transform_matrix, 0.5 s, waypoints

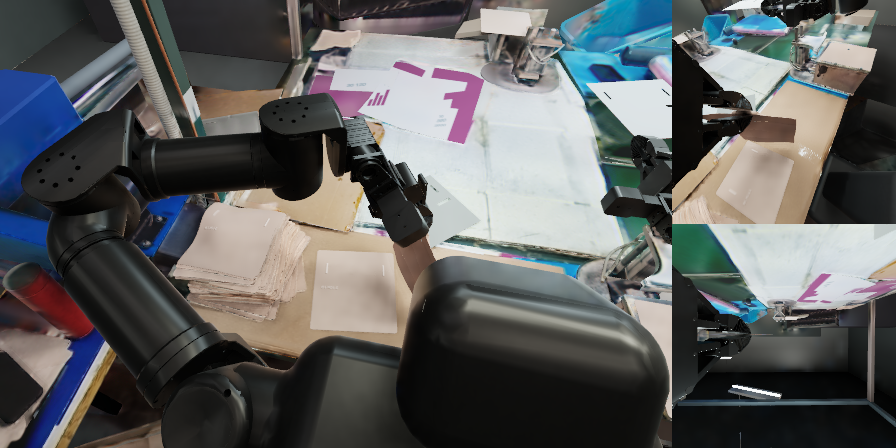R 657 -372 306, 99 13 -1, 1 0 100, 2. L 394 42 255, 23 -48 -84, -40 74 -54, 9. Camera -64 100 802, 61 13 -78, 21 -98 0
right matrix: -0.129 0.006 0.992 0.657 0.992 0.002 0.129 -0.372 -0.001 1.000 -0.007 0.306; gripper: 0.002
left matrix: -0.887 -0.397 0.234 0.394 -0.461 0.745 -0.483 0.042 0.017 -0.537 -0.844 0.255; gripper: 0.009

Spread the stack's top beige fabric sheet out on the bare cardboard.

right matrix: -0.131 0.000 0.991 0.656 0.991 0.001 0.131 -0.372 -0.001 1.000 0.000 0.308; gripper: 0.000
left matrix: -0.934 -0.305 0.184 0.387 -0.355 0.751 -0.556 -0.021 0.032 -0.585 -0.810 0.255; gripper: 0.000
